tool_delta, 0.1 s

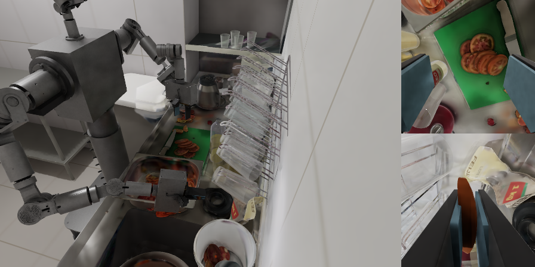R 2 674 510, 97 24 8, -23 97 -12, 8. L -84 626 923, 2 98 -19, -78 14 61, 60. Camera 888, 0 63 78, 100 0 0

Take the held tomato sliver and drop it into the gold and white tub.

R577497480500516503499 L500500500500500500501
